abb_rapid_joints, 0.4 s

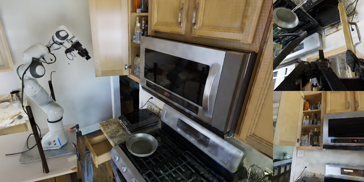R joints 28 -26 22 -98 -28 85 69, 341 261 701, 58 -28 -77, 45 89 0, 44. Camera 237 -1375 1078, 30 86 -41, 94 -33 0
MoveAbsJ [27.6,-26.5,21.9,-97.6,-28.3,85.2,69.3], vmax, fine, tool0;
g_MoveTo 44.4;

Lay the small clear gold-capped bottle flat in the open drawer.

MoveAbsJ [30.3,-39.1,10.6,-112.2,-27.7,99.3,54.2], vmax, fine, tool0;
g_MoveTo 44.2;
